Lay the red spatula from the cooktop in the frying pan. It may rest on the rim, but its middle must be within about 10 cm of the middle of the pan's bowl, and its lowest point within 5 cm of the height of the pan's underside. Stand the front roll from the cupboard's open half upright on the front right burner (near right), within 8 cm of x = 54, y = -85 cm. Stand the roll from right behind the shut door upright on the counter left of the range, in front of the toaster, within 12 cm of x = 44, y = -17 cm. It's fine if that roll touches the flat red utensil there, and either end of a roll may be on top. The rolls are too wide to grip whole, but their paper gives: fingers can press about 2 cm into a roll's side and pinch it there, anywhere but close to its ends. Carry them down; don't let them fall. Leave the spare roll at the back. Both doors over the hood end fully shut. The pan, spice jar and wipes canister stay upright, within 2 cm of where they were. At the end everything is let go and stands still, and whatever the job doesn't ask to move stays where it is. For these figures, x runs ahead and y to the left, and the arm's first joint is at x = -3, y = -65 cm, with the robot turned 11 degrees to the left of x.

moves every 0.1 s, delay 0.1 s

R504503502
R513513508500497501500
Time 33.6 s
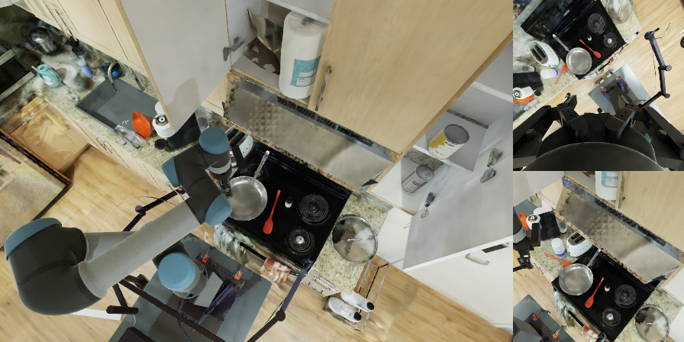C563 R472735357499600500535500406085

R528528517499493501500
R544548526499488503500
R559571534499483504500
R569594537499479505500
R555580529499483504500
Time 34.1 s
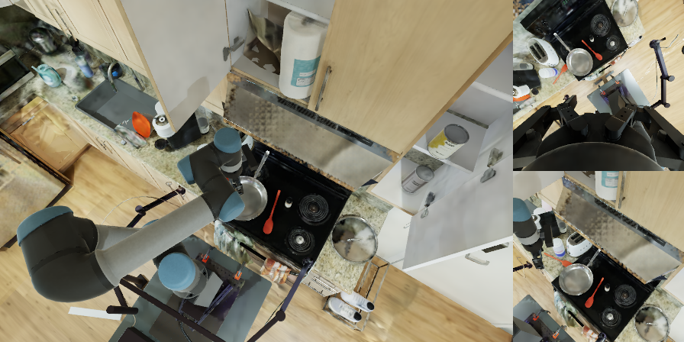C563 R482744363498600499543501410085

R557596526499480504500
R556611522499478505500
R543592516499482504500
R543608512499480505500
R538620506500478506500
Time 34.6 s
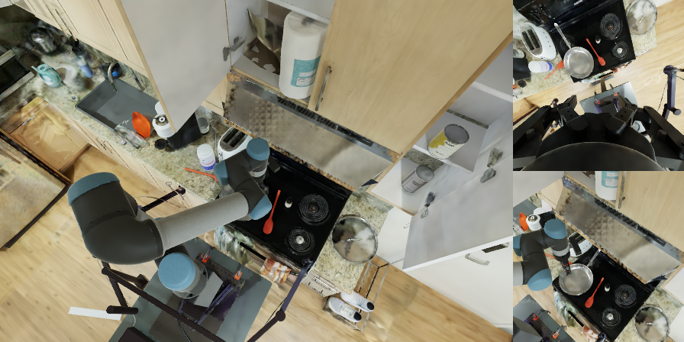C563 R500772371494600498561502421085

R528598503500483505500
R524609498500481505500
R517612493500480506500
R511616488501479506500
R505612485501480506500
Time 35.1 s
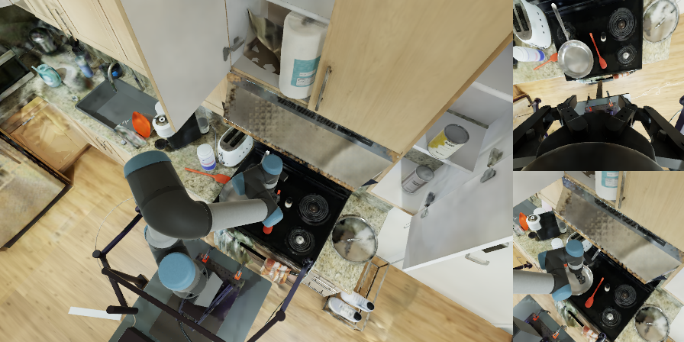C563 R510804372490599497575505435085

R499597484501482505500
R496573485501487504500
R495548489500491503500
R495528492500495502500
R496516495
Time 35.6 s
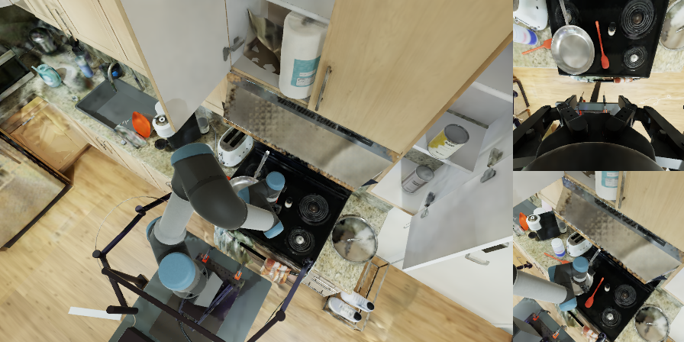C563 R511830368486599496585509448085

R497508496
R497505497
R498503497
R498503498
R498502498
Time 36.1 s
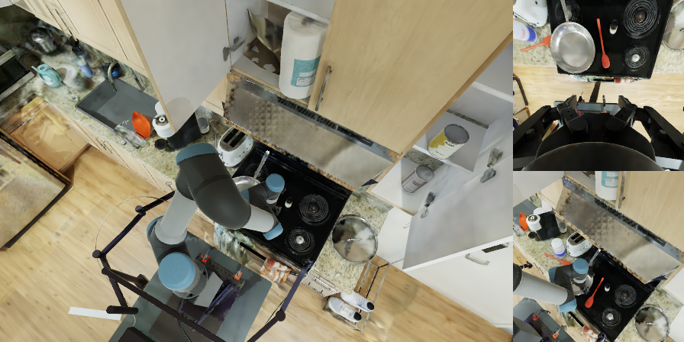C563 R510832368486599496586510450085

hold
hold
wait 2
R504501504
R513507513500499499500
R525518527501498498500
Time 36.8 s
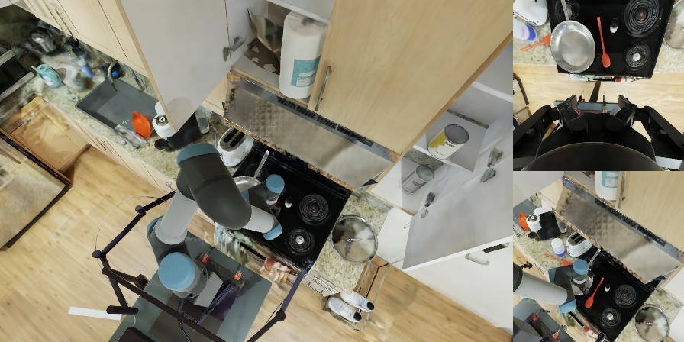C563 R510833367485599495586510450085

R538531543501496497500
R549547560501495496500
R557563575502493496500
R559580587502492495500
R546566570502494496500
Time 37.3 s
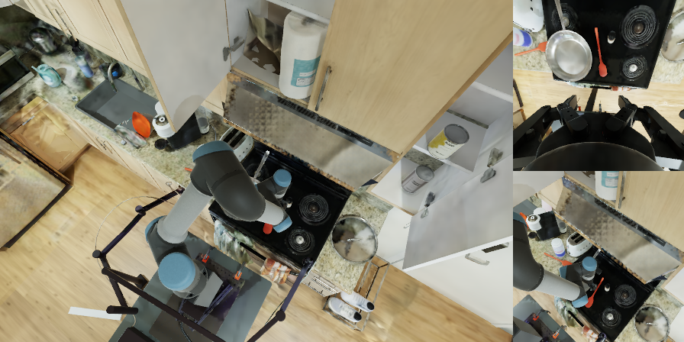C563 R522844380488599496588508453085

R542578575502493495500
R536588579502493495500
R531603585502492494500
R522584568502494496500
R514591567502493495500
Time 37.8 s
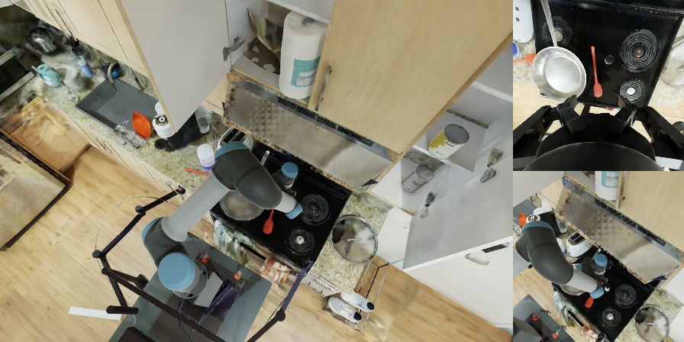C563 R536869403493600497592505460085

R507593563502493496500
R501597561502493496500
R496594555502494496500
R492582546502495496500
R491563534502496497500
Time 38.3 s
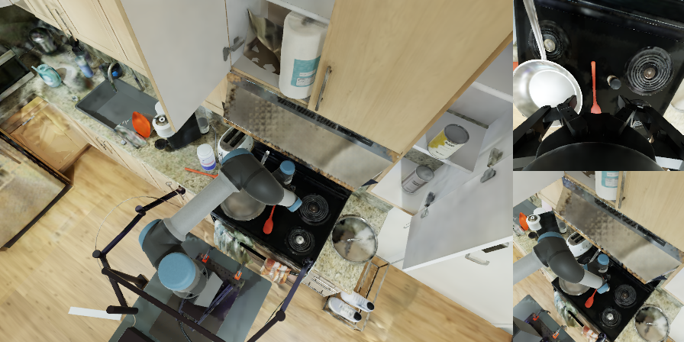C563 R539899423498600499594502467085

R493541522501497498500
R495524513
R497512507
R498506504
R499503503
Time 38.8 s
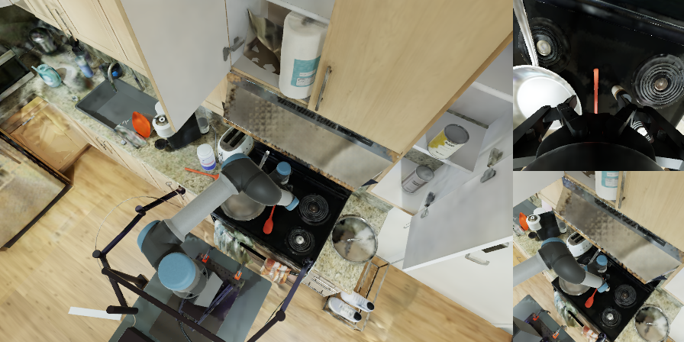C563 R537909428499600500595501469085

R499501502
hold
hold
hold
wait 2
R500505502500501500460
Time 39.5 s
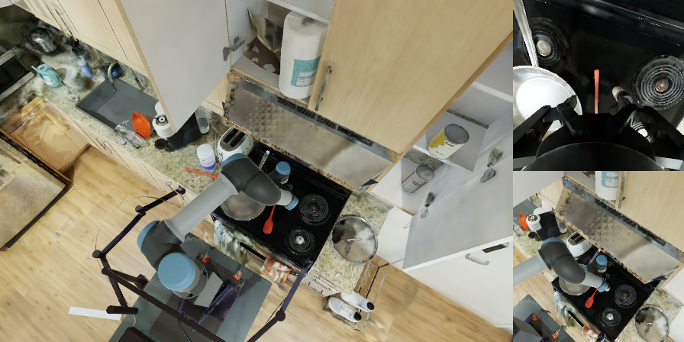C563 R537910428500600500595500470085

R500510504500501500460
R500516506500501500460
R499520507
R499522508500500500460
R499521507500500500473
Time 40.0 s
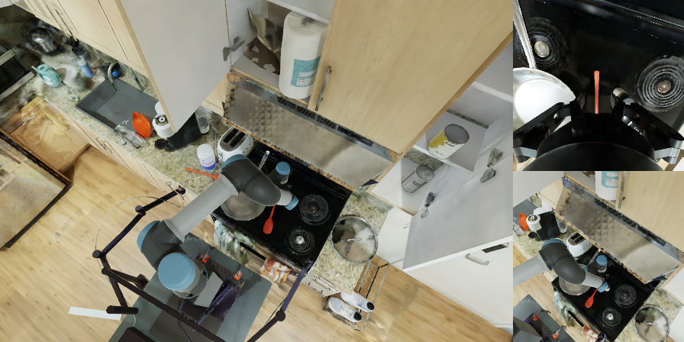C563 R537913430500600500595500469045

R499522507500500500483
R499522506500500500483
R499523506
R499524506
R499525506
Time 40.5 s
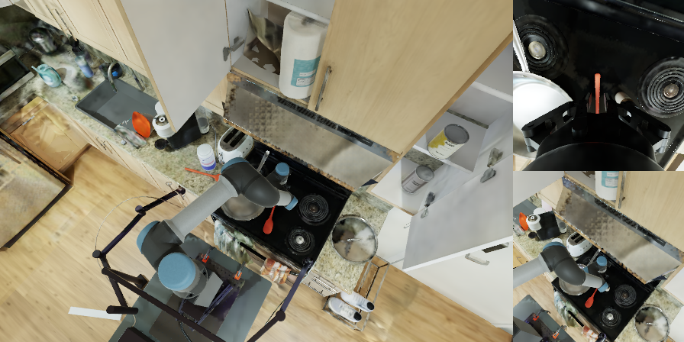C563 R537919432500600500595500469028

R499525506
R499525506500501500500
R499524505
R499525504
R500525502
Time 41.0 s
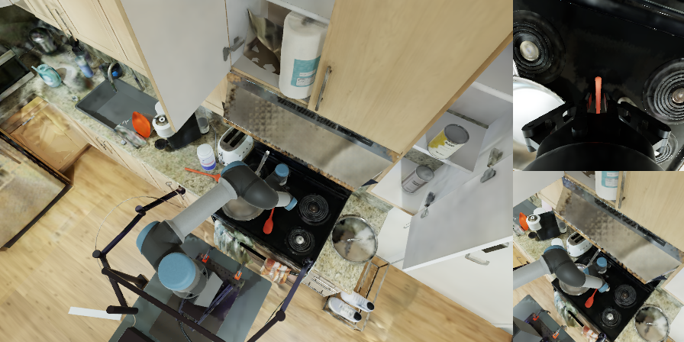C563 R537926434500600500595500468028

R500525501
R500526501
R499526501
R499521500
R499521500
